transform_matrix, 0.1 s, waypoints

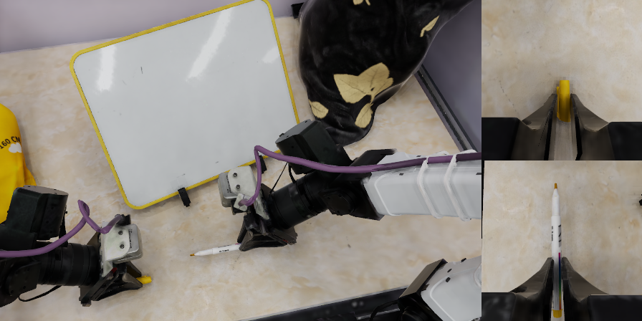R 177 -73 59, -1 82 -57, 100 0 -1, 9. L 168 104 21, 1 -81 -59, -100 -3 1, 13. Camera -113 -7 717, 56 -12 -82, -20 -98 0
right matrix: 0.010 1.000 -0.005 0.177 0.571 -0.001 0.821 -0.073 0.821 -0.011 -0.571 0.059; gripper: 0.009
left matrix: 0.028 -0.999 0.015 0.168 -0.591 -0.028 -0.806 0.104 0.806 0.014 -0.592 0.021; gripper: 0.013

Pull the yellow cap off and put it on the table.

right matrix: 0.007 1.000 -0.014 0.168 0.574 0.007 0.819 -0.078 0.819 -0.014 -0.574 0.053; gripper: 0.000
left matrix: 0.021 -1.000 0.007 0.169 -0.585 -0.018 -0.811 0.107 0.811 0.013 -0.585 0.018; gripper: 0.000
